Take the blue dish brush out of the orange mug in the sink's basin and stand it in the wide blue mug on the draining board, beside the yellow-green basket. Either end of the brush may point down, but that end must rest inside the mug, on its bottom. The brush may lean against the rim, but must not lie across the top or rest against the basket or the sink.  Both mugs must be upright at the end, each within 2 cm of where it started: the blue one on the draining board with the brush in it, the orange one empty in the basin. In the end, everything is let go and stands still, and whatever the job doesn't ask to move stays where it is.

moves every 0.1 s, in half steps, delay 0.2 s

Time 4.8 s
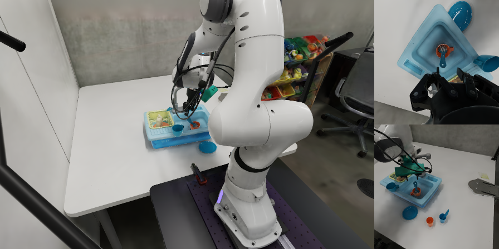C536 R505657492483598510448500415059e538512407

R498498512
R498498512
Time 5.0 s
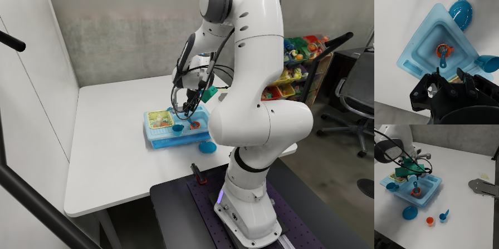C536 R505658492483598510448500415059e537513408

R499498510
R499500506
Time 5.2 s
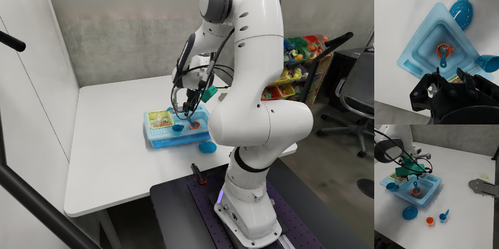C536 R505657493483598510448500414059e538513408

hold
hold
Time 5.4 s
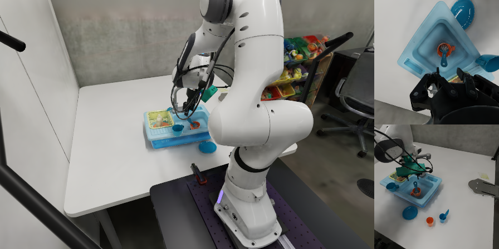C536 R504657493483598511449500414059e538513408

hold
hold
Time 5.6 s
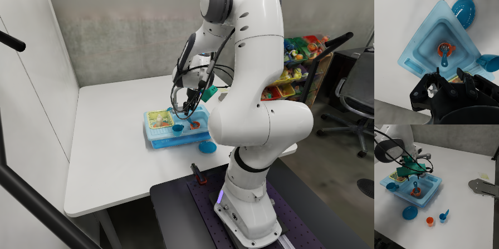C536 R505657494482598511449500414059e538513409

hold
hold
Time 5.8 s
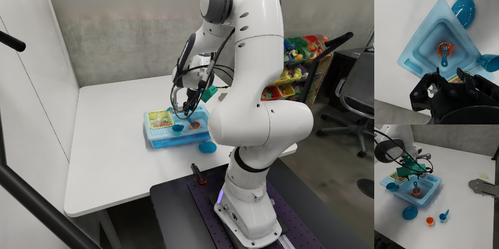C536 R504657494482598511449500414059e538514409

hold
R501518510498504496500
R500534518495508491500
R500534518495508491500
R498544514493510489500
R497546508493510489500
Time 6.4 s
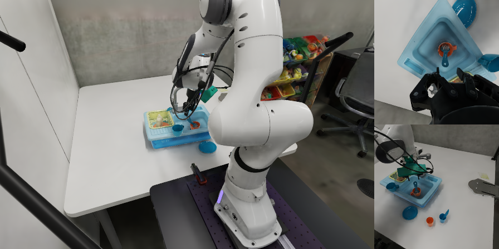C536 R504659495483598511448500415059e537515410

R501544504490508487500
R502536502492508487500
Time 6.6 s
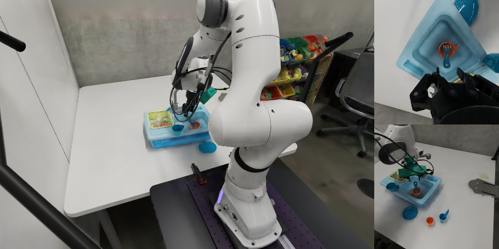C536 R504661496484598510447500415059e536516411

R504530501493506489495
R506524499495504491495
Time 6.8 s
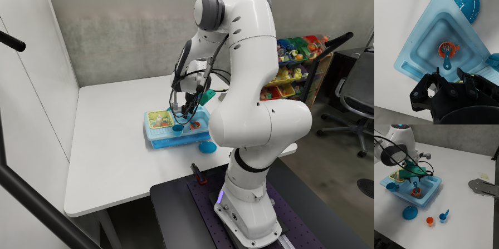C536 R503665496485599509445500417059e534519413

R508520497495502493500
R510514497497502492500
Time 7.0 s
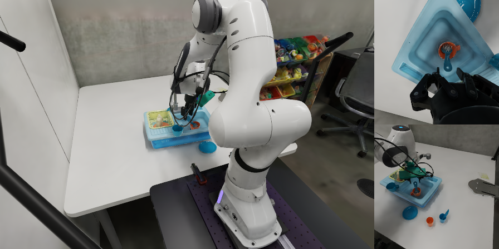C536 R503667496486599509444499417056e533521414

R507514495497502492500
R507516495497502492500
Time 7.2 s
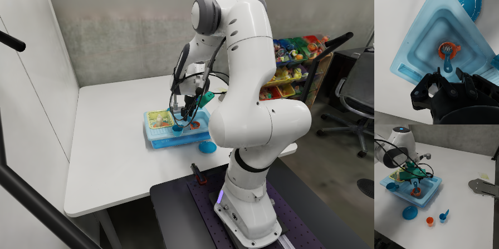C536 R503669496487599508444499417054e532522415

R506516497499502494500
R506512497499502494490
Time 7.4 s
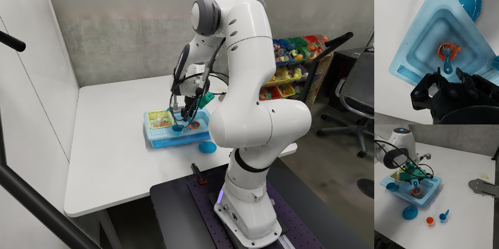C536 R503670496487599507444499417054e532522415

R506508501499502494490
R506504501499502494493
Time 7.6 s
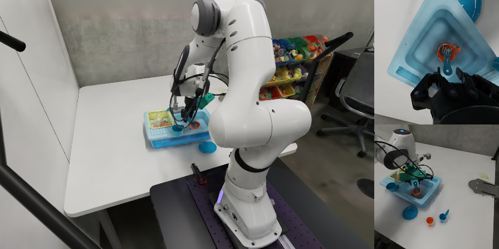C536 R503671495487599507444498417052e532523416

R504502503499502494500
R506502501499502494500
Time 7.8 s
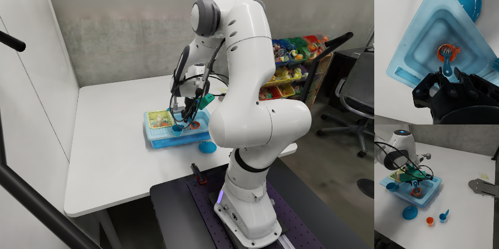C536 R503671495487599507444498417044e532523416

R506502501499502494500
R506502499499502494500
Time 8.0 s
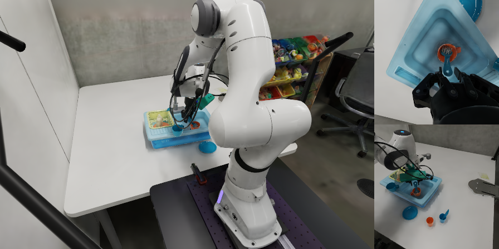C536 R503671495487599507444498417044e532523416

hold
hold
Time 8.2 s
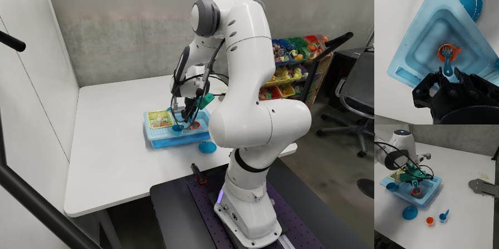C536 R504672496488599507444499417044e532523416

hold
R500500498500500500460
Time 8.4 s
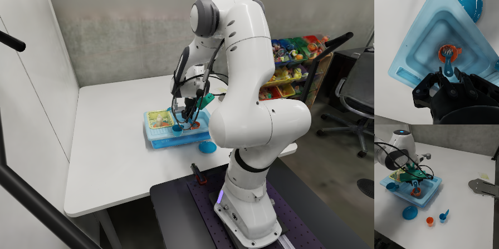C536 R504672496489599507443500418044e531523416

R500500498500500500460
R502500500500500500460
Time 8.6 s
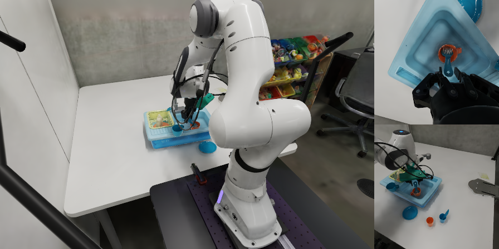C536 R504672496490599507443500418044e531523416

R502500498500500500469
R500500498498500500474
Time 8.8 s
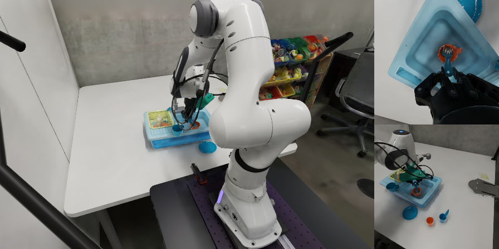C536 R504672496490599507443500418031e531523416

R500500498498500500474
R500500498498500500474
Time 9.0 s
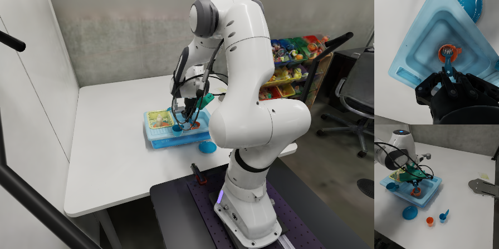C536 R504672496490599507443500418027e531523416

hold
hold
